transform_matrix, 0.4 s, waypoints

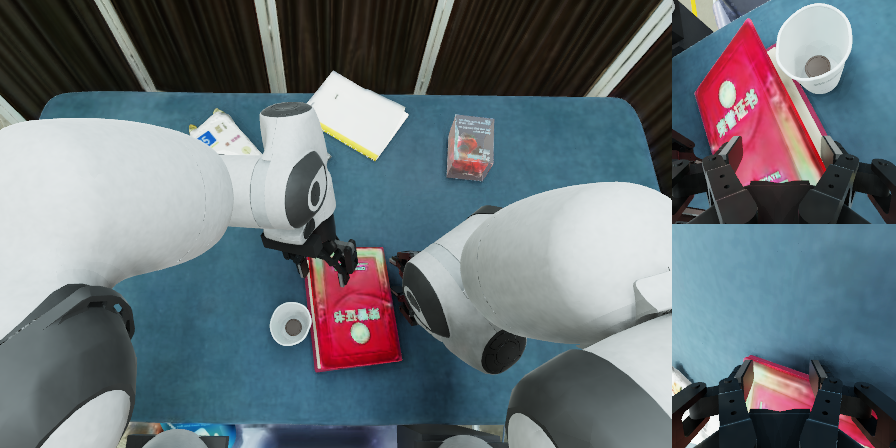R 351 -138 35, 50 28 -82, -84 -9 -54, 50. L 336 5 88, -47 -15 -87, 27 91 -31, 70. Camera 135 -15 873, 36 0 -93, 2 -100 1
right matrix: 0.224 -0.839 0.496 0.351 -0.956 -0.091 0.279 -0.138 -0.189 -0.537 -0.822 0.035; gripper: 0.050
left matrix: -0.839 0.270 -0.472 0.336 0.379 0.913 -0.153 0.005 0.389 -0.307 -0.868 0.088; gripper: 0.070

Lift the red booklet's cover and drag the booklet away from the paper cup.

right matrix: 0.229 -0.840 0.493 0.352 -0.953 -0.089 0.290 -0.138 -0.199 -0.536 -0.821 0.035
left matrix: -0.920 0.144 -0.365 0.341 0.267 0.911 -0.314 -0.015 0.287 -0.386 -0.877 0.123
